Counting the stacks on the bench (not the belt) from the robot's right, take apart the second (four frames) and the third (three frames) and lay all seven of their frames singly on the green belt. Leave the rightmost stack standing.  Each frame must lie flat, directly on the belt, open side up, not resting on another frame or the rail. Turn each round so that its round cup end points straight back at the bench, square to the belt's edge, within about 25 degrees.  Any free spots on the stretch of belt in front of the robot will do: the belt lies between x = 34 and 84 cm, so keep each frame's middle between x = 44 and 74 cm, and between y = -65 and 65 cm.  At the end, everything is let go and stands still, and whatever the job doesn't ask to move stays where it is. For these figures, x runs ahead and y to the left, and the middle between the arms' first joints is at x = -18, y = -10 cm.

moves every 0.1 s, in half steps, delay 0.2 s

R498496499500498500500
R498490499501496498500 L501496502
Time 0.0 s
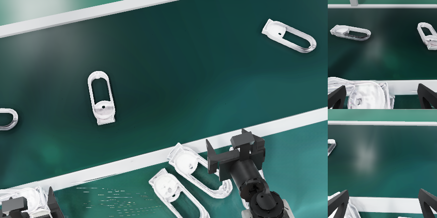C565 R538719334473536589596501528089e576709180 L424725301479540589597499524089e467708148

R493490494499480498494 L501496502
R486490490498468499494
R486494490497458497493
R496498493497466495500
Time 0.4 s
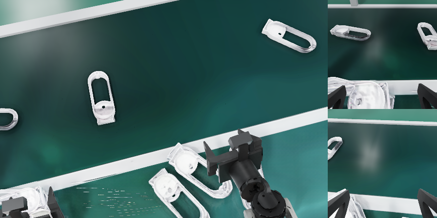C565 R535719333465537586593501538085e581709182 L424725301479540589597499524089e467708148

R490498491497460495500
R490496491499466498500
R488496493499460496500
R489496493499460496500
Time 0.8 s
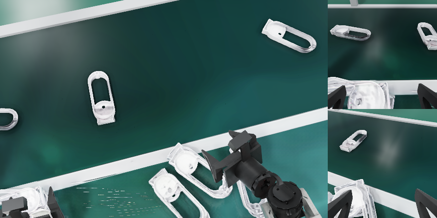C565 R532718330444540572579501561080e598707188 L424725301479540589597499524089e467708148

R486496492500454494500
R489496493500458494500
R487494494500456494492
R488496493499460496492
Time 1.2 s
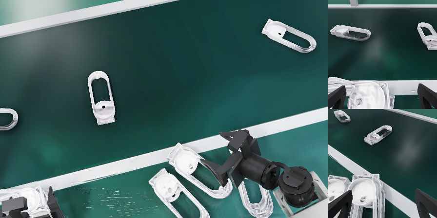C565 R529719326427543552558501581080e613703199 L424725301479540589597499524089e467708148

R484494491500452494500
R489494495500460494500
R485492496502454492500
R490492499504460493500
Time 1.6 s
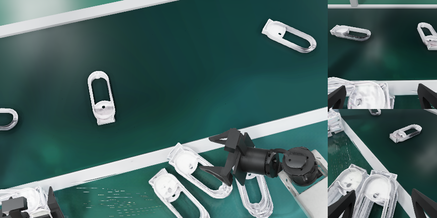C565 R525719322416547526530502595071e624699214 L424725301479540589597499524089e467708148

R486492498502458492500
R491490502502462492500
R486492498504458493494
R487488501506460493494
